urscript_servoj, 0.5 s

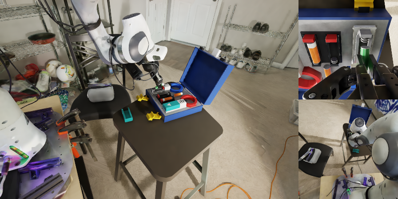R joints -4 22 2 -132 -38 175 44, 602 18 16, 37 -6 -93, 14 99 -1, 14. Camera 223 -494 441, 41 65 -64, 86 -52 3
servoj([-0.0729, 0.3892, 0.0372, -2.3125, -0.6677, 3.0627, 0.7710])
rq_move(215)

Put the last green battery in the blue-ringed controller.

servoj([-0.0141, 0.3955, -0.0309, -2.3240, -0.7181, 3.0927, 0.8358])
rq_move(254)
